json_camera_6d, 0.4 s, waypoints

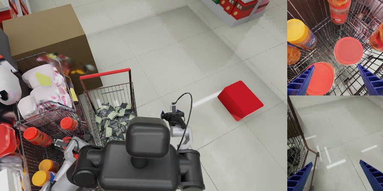R 199 114 1296, -12 -43 89, 99 -10 9, 103. L -535 369 1203, -63 25 73, 23 -85 48, 96. Camera 1421, 2 -48 -87
{"right": {"position": [0.199, 0.114, 1.296], "rotation": [-0.056, -0.897, -0.438, 0.991, -0.105, 0.087], "gripper": 0.103}, "left": {"position": [-0.535, 0.369, 1.203], "rotation": [-0.740, -0.472, -0.478, 0.229, -0.846, 0.481], "gripper": 0.096}}

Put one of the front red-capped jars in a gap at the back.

{"right": {"position": [0.199, 0.114, 1.296], "rotation": [-0.056, -0.897, -0.438, 0.991, -0.105, 0.087], "gripper": 0.103}, "left": {"position": [-0.539, 0.339, 1.241], "rotation": [-0.782, -0.441, -0.441, 0.210, -0.852, 0.480], "gripper": 0.097}}
